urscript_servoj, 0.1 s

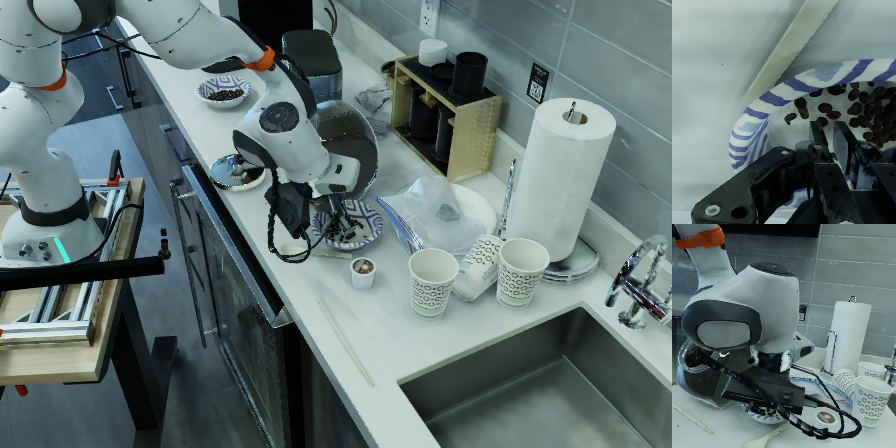R joints -24 19 18 -132 37 169 -66, 599 -70 20, 37 16 -91, -38 92 1, 14. Camera 506 -1091 921, 5 76 -65, 100 -6 0
servoj([-0.4217, 0.3357, 0.3139, -2.3000, 0.6394, 2.9574, -1.1594])
rq_move(214)

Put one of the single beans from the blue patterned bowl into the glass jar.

servoj([-0.4225, 0.3475, 0.3134, -2.2942, 0.6374, 2.9707, -1.1643])
